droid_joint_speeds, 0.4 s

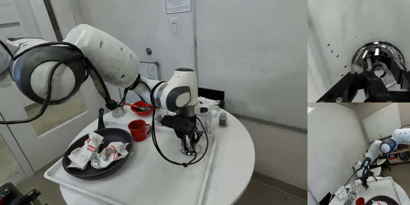R joints -20 69 5 -64 -8 132 -8, 706 -207 30, -4 0 -100, 7 100 -1, 35. Camera 139 -517 585, 69 57 -45, 57 -81 -14

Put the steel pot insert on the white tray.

[0.01, -0.10, 0.06, -0.08, 0.02, 0.12, -0.04, 0.61]
